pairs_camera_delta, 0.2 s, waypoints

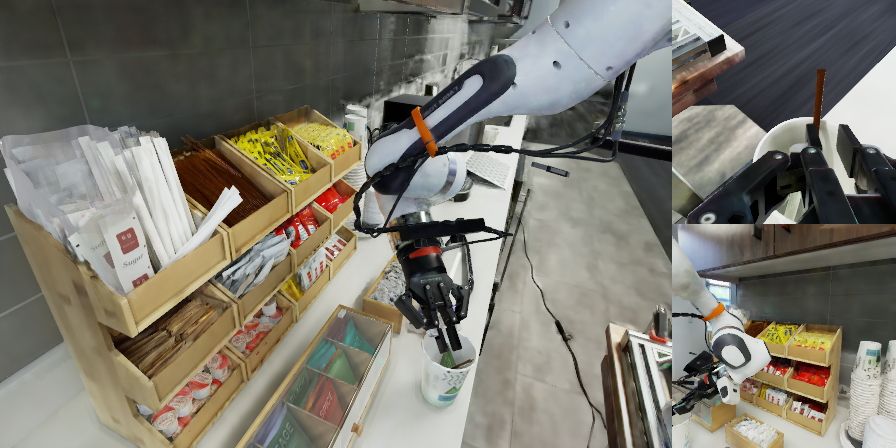R 178 189 584, 21 87 -44, -96 10 -26, 20. Camera 571, 3 -88 -48

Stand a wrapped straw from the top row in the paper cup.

position x=+4 y=-51 z=-28 rotation rx=+0.0 ry=+0.3 rz=-0.7 grip=+1
